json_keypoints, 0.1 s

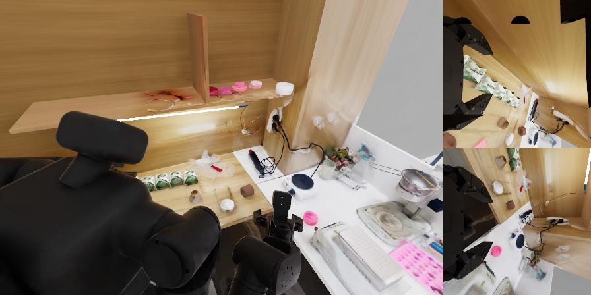R 380 -353 145, 80 19 -57, 24 -97 2, 108. L 372 333 117, 77 -24 -59, -27 -96 3, 108. Camera -157 -373 799, 74 33 -58, 41 -91 0
{"right": {"points": [284.0, -375.6, 212.9, 364.9, -291.3, 143.5, 395.4, -415.4, 145.8]}, "left": {"points": [279.2, 361.1, 187.9, 354.7, 271.2, 119.2, 389.4, 394.2, 115.4]}}

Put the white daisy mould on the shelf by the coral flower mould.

{"right": {"points": [288.3, -371.5, 210.4, 368.2, -285.3, 142.0, 401.0, -408.8, 144.2]}}
